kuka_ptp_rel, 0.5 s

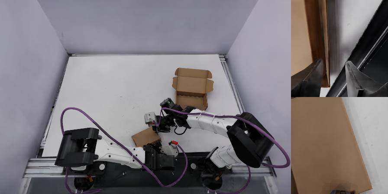R joints 43 86 41 -17 -32 -46, 173 -45 46, -8 67 -74, 99 13 1, 0. L joints -92 103 60 -37 -31 -20, 69 -5 36, 51 -17 -84, -82 -40 -42, 24. Camera -110 9 862, 51 0 -86, 0 -100 0

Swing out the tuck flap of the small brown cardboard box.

R: PTP_REL {A1 -0.02, A2 0.04, A3 0.05, A4 -0.07, A5 -0.07, A6 -0.13}
L: PTP_REL {A1 -0.24, A2 0.71, A3 0.44, A4 -0.87, A5 -1.71, A6 -0.10}
L: GRIP(24.2)
